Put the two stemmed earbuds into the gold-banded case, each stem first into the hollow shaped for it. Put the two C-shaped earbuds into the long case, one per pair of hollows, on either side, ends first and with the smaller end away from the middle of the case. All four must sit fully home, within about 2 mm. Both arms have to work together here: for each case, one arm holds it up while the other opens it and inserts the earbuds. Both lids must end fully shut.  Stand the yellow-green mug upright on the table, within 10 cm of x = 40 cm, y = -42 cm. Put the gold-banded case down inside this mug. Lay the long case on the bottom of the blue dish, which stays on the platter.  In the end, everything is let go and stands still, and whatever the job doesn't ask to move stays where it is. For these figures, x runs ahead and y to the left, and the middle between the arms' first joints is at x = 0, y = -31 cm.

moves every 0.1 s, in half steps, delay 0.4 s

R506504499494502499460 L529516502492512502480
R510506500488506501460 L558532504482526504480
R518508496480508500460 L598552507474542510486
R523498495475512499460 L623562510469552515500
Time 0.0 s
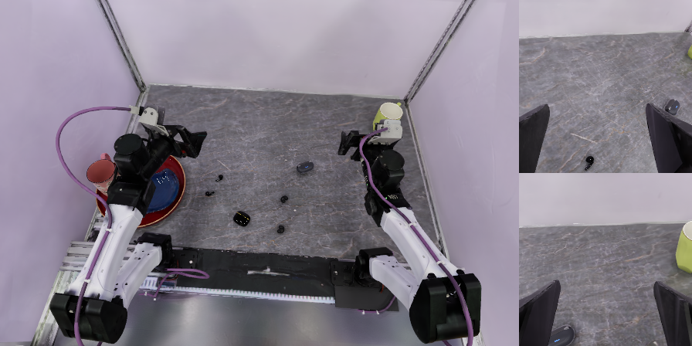C560 R572669383500500600599510500084 L454658377545504589587477457084

R530474496480516500460 L642562512472558521500
R536462494482518502477 L650560510478558523500
R541456489482520502500 L654556513487556525500
R544454484480522502500 L656558513496554528500
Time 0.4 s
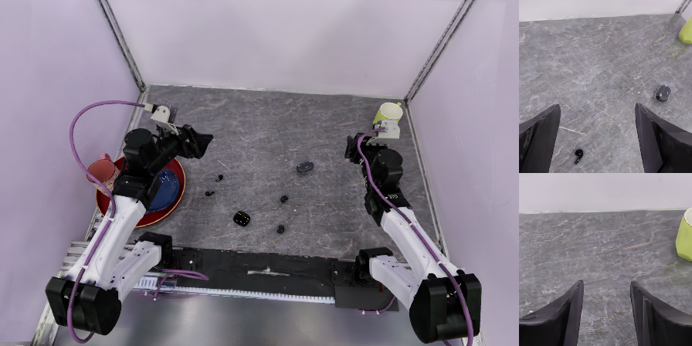C560 R573673383500509600600509499032 L462664378555515582582473450064

R543448480482522502500 L657548517508550525500
R542448476482522502500 L660546520516546525500
R543450474482522504500 L661546524525542521500
R543450472482522504500 L664544529534538517500
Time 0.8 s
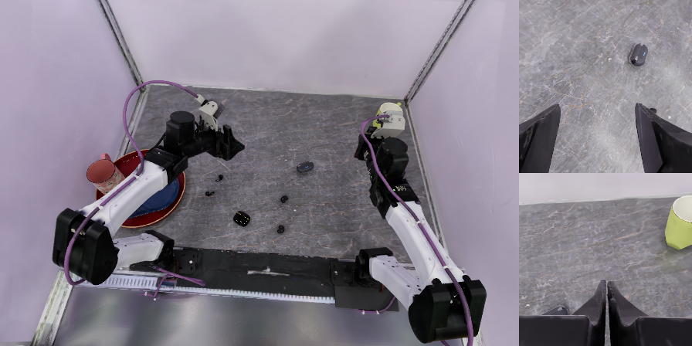C560 R576669382505518598599508493000 L486679381572537559569472433064

R543448470482522504500 L657544527537534510500
R540448467484522503500 L655546525538530506500
R540448467488522503500 L635548517535524502500
R538448467490522502500 L620546513530520497500
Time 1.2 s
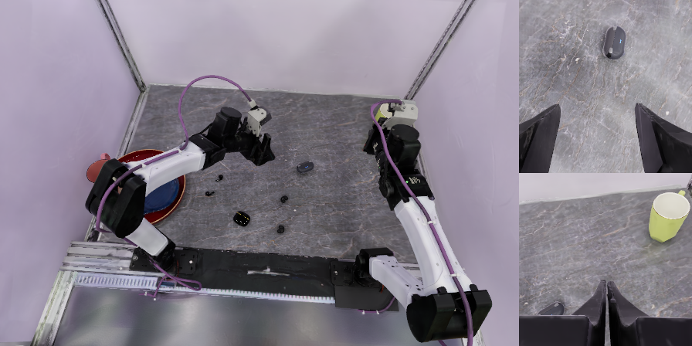C560 R580661379512526596599508485000 L511692381578549539554481418064

R536450469492520502500 L574542510524512497500
R533448472496518501500 L542536513518506496500
R530450479500516502500 L518520515513502495500
R525452484502514502500 L511516512509502496500
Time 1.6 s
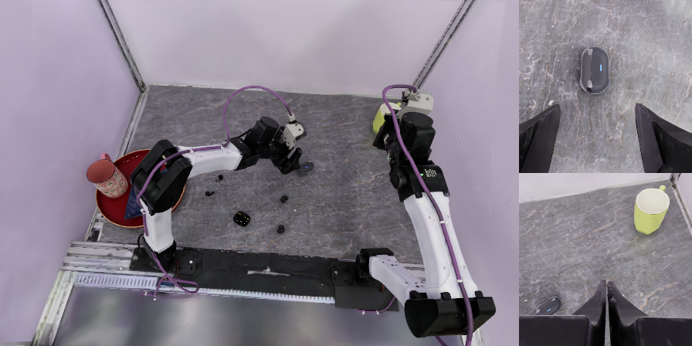C560 R584654376518531593597508479000 L531704382580551532541492409064

R520462489504512501500 L508512507505502497500
R517472494504510501500 L505512503
R515480495504510501500 L502510502
R515480495504508501500 L502506502
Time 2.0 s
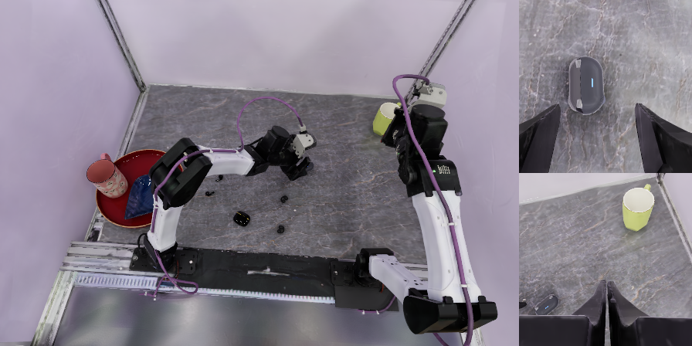C560 R587646373523534591596508473000 L539714382580551531537498407064

R516478497506508501500 L502506502
R514476497506508501500 L502506502
R510478498506506501500 L500504500
R506482499504504501500
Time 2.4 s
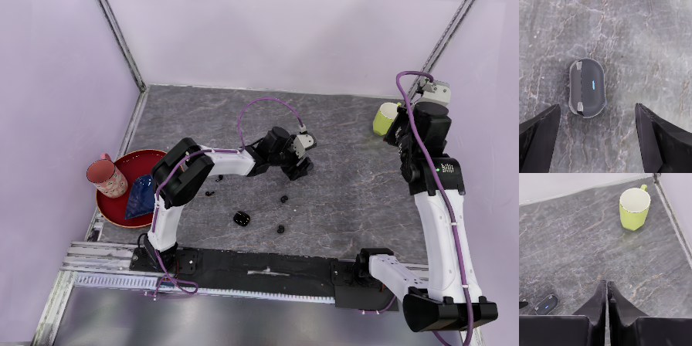C560 R587645372524535591595508471000 L539715382581551531537498407064

R504492499
hold
hold
hold
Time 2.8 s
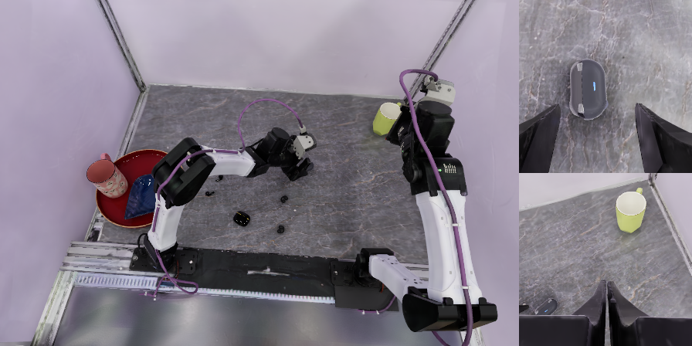C560 R589643372526533590595509469000 L539716382581550531536499407064

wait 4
L520506518500494500500
L534512535500488500500
L537512539500486500500
L529520530500488498500
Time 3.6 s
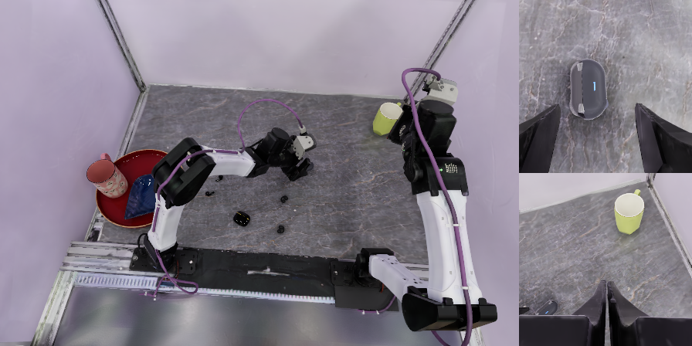C560 R589642372527533590594509468000 L539716383581550531536500407064

L516522515500490498500
L515512511501492496500
L515514511501494496500
L512516508501494496500
L511518506501494496500
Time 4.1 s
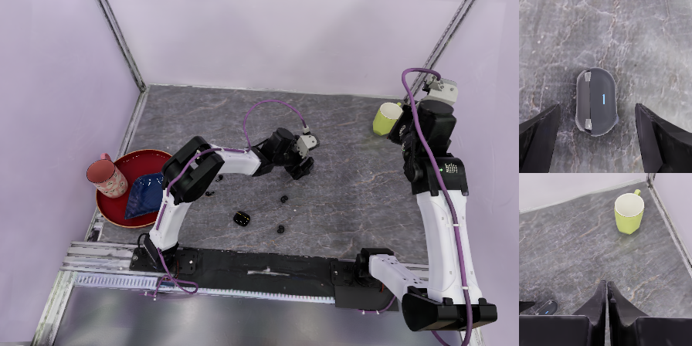C560 R589642372527533590594509468000 L542720386579551533539500408064

L509516504501496496500
L507518503
L506520501
L506522501
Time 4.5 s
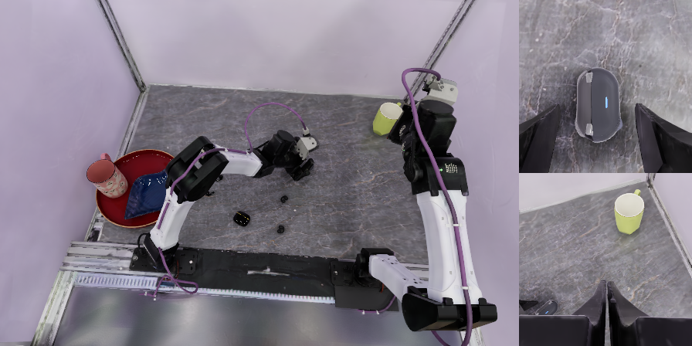C560 R589642372527533590594509468000 L543724387579550534540500408064

L504524499
L504522499
L504516499
L504510499
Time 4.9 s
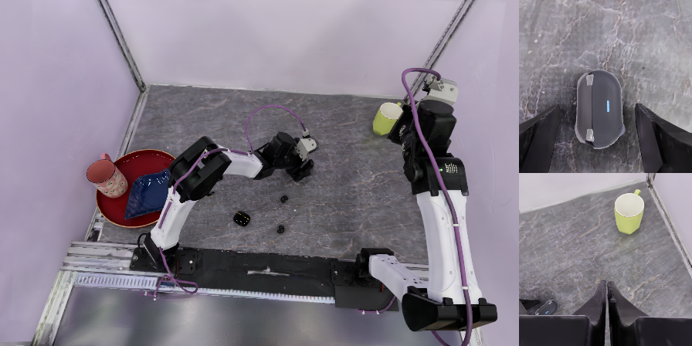C560 R589642372527533590594509468000 L543725388580549535540501408064

L502510498
L502510498
L502510498
L502510498
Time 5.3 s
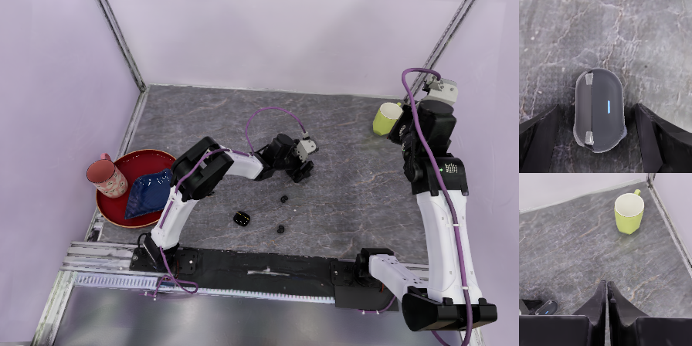C560 R589642372527533590594509468000 L544727388580549535540501408064

L502510498
L500508498
L499508496
L497508497
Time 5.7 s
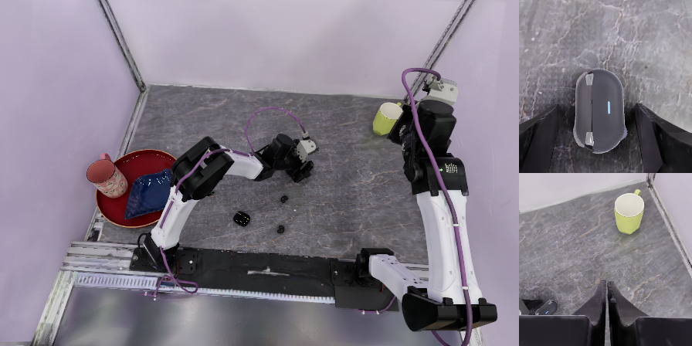C560 R589642372527533590594509468000 L544727388580548535540501408064

L497510497
L497508497
L497508497
L497508497
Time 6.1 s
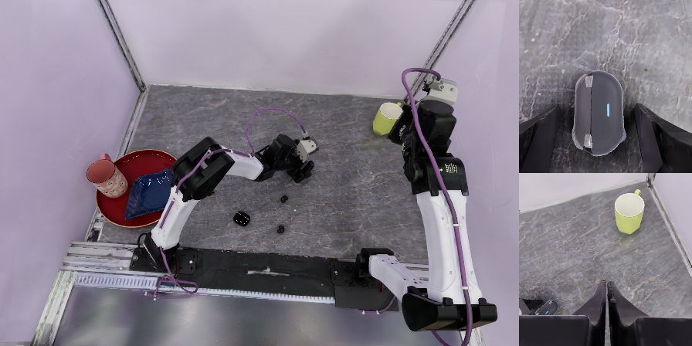C560 R589642372527533590594509468000 L544727388580548536541500409064

L497508497
L498508498
L497508497
L498508498
L498508498
L498508498
L498508498
L498508498
L498508498498500502460
L498508498498500502460
L496506499499500504460
L494506501499498504461
L494506501499498504461
